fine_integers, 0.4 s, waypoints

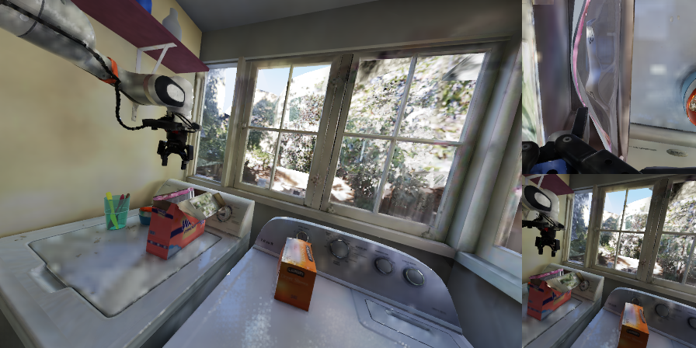R 696 95 328, 2 0 -100, -21 98 0, 88. Camera 263 -471 418, 92 37 -8, 38 -91 17
69568,9533,32805,-3244,31063,9,8820

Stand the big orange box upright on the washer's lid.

68056,9429,32986,-3274,31275,14,8818
